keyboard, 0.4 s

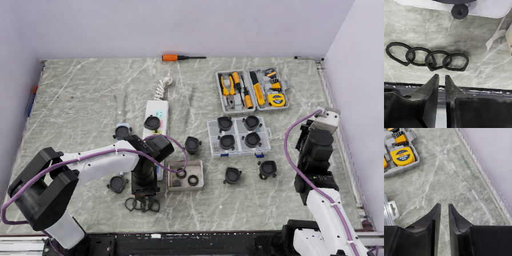R 370 812 470, 36 29 89, 93 -7 -36, 11. L -124 937 298, -1 100 -4, 100 2 10, 8. Camera 976, 1 86 51, 100 -1 0

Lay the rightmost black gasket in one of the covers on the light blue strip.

R> x1
